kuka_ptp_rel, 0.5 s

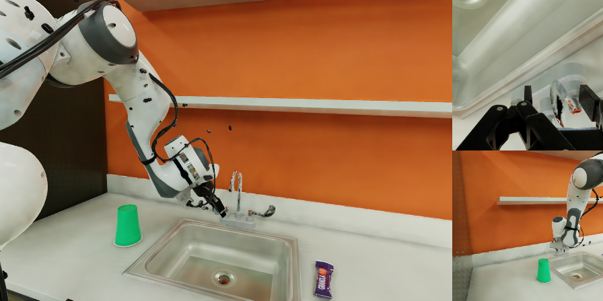R joints 19 39 -30 -114 -40 173 80, 687 -115 182, 39 -38 -84, 70 71 0, 55. Camera -100 -353 560, 95 27 -16, 28 -96 4

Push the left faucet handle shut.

PTP_REL {A1 -0.03, A2 0.01, A3 0.05, A4 0.03, A5 -0.04, A6 -0.02, A7 0.07}
GRIP(55.7)
